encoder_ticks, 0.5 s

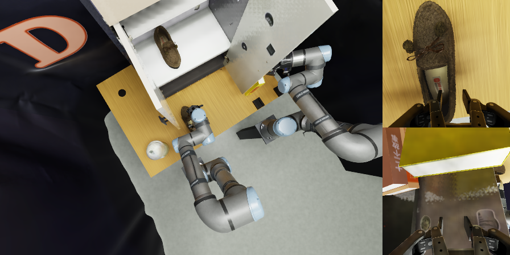R joints -100 -70 -134 -31 149 129, 389 -285 356, 45 78 -43, -87 50 0, 42. L joints -98 -78 -138 -59 90 0, 283 136 84, -8 1 -100, -14 -99 0, 41. Camera 204 233 1288, 7 -4 -100, -50 -87 0
906,1248,526,1699,3739,3521,42,936,1166,474,1377,3073,2043,41

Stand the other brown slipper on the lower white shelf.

906,1248,526,1699,3739,3521,42,931,1111,440,1464,3072,2038,42
